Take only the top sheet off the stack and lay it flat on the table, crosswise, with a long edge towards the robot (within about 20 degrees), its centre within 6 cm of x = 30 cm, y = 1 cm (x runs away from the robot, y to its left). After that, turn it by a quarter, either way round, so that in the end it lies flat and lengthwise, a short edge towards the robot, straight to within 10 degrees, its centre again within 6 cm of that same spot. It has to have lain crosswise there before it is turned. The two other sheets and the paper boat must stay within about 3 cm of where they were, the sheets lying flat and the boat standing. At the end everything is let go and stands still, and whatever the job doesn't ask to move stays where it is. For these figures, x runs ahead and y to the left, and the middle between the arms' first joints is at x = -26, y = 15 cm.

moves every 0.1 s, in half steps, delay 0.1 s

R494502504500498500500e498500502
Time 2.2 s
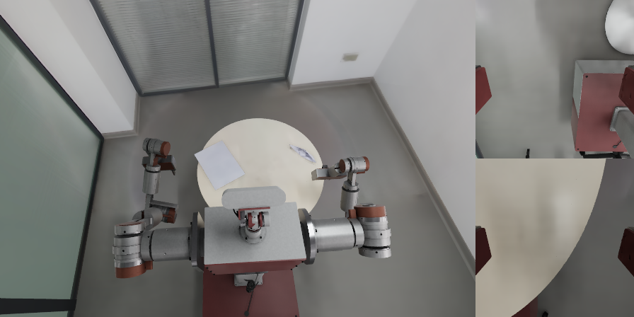C560 R610813397498596526600501504084e630800327 L395812406500600501600500506084e392789344

R479504515498492502500e487500511
R459510526498480506500e477498523
R436514537497472510500e468498530
R415516546495464510500e458496540
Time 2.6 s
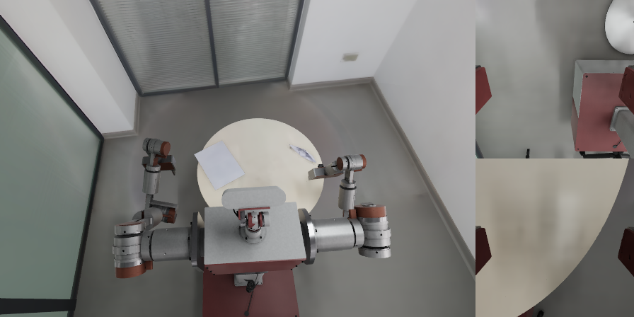C560 R604815400492597524599504516084e627800329 L395812406500600501600500506084e392789344

R397518551495456510500e447492547
R379518552497450514500e441490551
R363516553499444514500e437484555
R351514548501440514500e431478558
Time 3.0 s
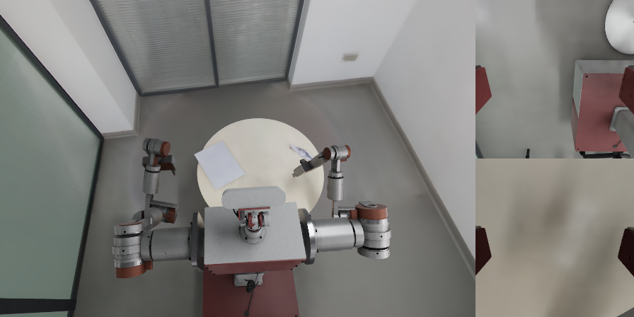C560 R581820411477596516586513550084e616798339 L395812406500600501600500506084e392789344

R342510542503436514500e427474558
R336508533503434514500e425466560
R332504525505434512500e423460558
R337502517509436513500e423456554
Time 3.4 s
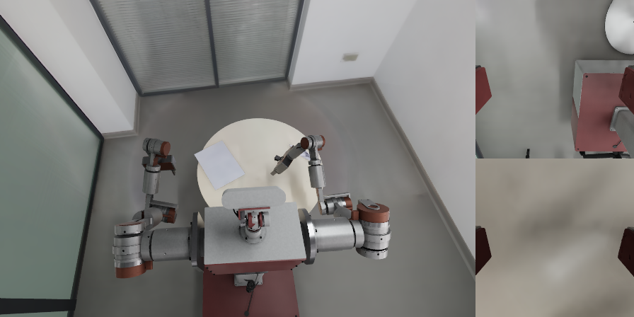C560 R547823419462592502548518586084e601792351 L395812406500600501600500506084e392789344

R343502508509436511500e425454550
R354502498510440509500e425448548
R366500493512444507500e430448540
R383504486512446505500e434448535
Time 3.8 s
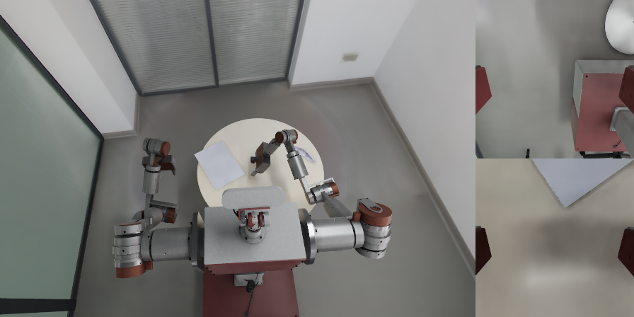C560 R514825419457589489501513599084e585783361 L395812406500600501600500506084e392789344

R399506485510452505500e438450529
R417506486510458503500e445452523
R433506486510462501500e451456519
R447506489508470500500e459462514
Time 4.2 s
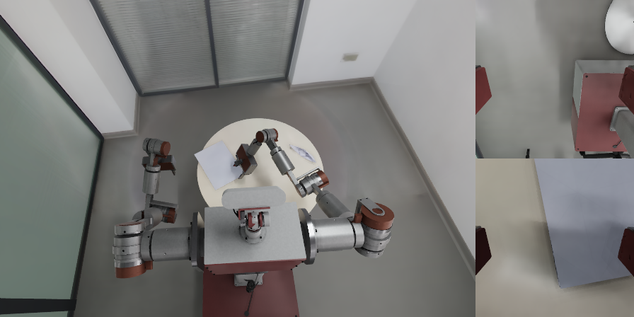C560 R494828416459589480464504593084e573773366 L395812406500600501600500506084e392789344

R460506492508476498500e467470510
R474504495506482498500e478478507
R486500497502492500500e488488503
R494498500e494496502
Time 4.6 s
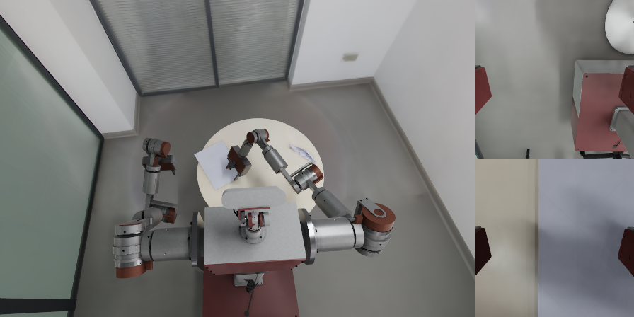C560 R486829414463590478450500586084e567768368 L395812406500600501600500506084e392789344

hold
hold
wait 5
R500508498504500500460
R502516494508500502460
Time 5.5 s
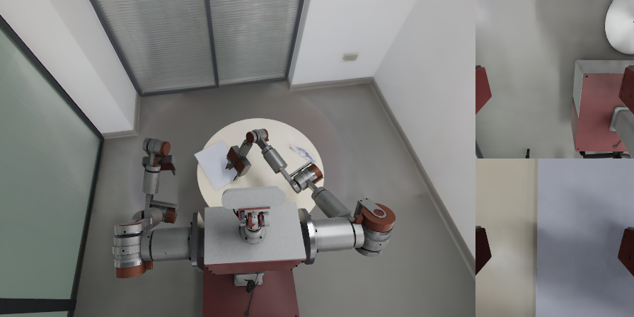C560 R485829414463590479449499586075e566768368 L395812406500600501600500506084e392789344

R502516494508500504479
R504518494506500504495
R502514496504502502500
R502514496504502502500
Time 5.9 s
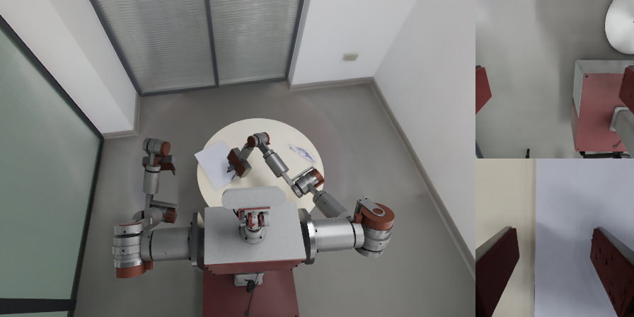C560 R485832413460590484449493586046e569773365 L395812406500600501600500506084e392789344

R502510498
R504510498504500502500
R502508498
R502510496504500500500e518510499
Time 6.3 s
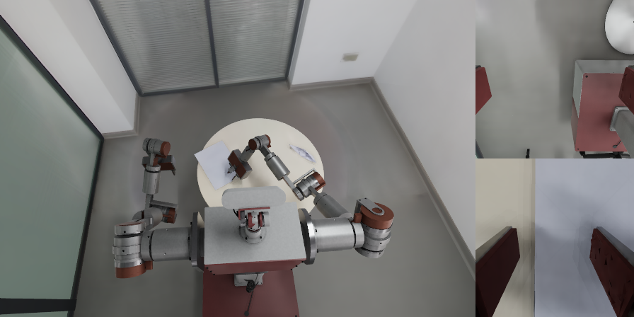C560 R486834413458590486450490586046e571776363 L395812406500600501600500506084e392789344

R502508498e518510501
R504508498502500502500
R500506498
R500506498502500502500
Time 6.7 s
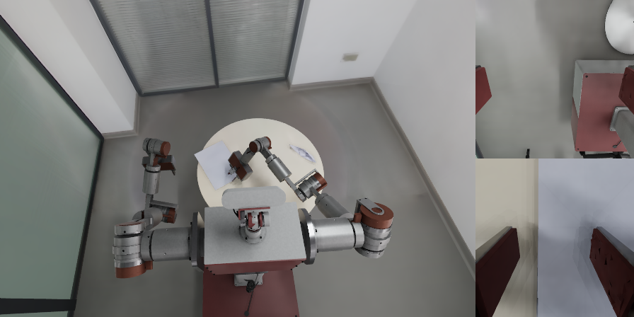C560 R486836412458590488450488586046e573778362 L395812406500600501600500506084e392789344

R502504500
R502506500504500500500
R500506498
R500504498e514504505
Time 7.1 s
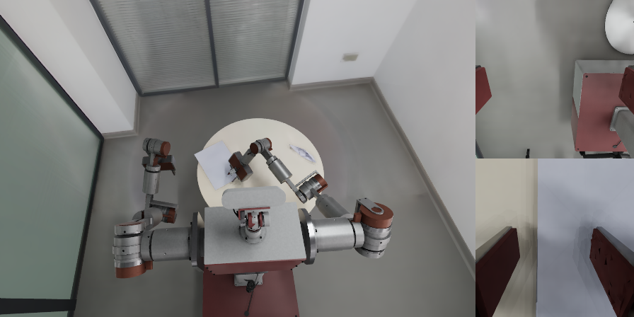C560 R486837412457590490450485585046e575780361 L395812406500600501600500506084e392789344

R502504500502500502500e516504505
R504508498
R502504498
R500502498502500500500
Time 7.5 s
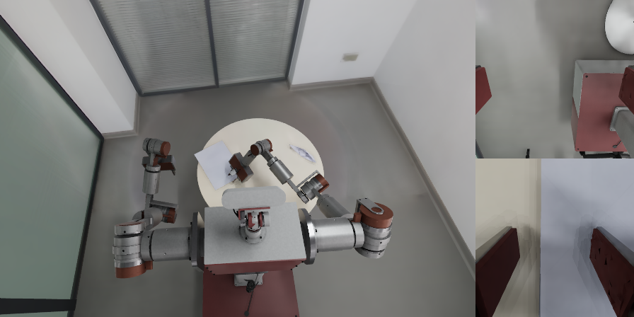C560 R487838412457590491450484585046e577781361 L395812406500600501600500506084e392789344

R500504498
R500506498502500502500
R500504500e516504503
Re512500507
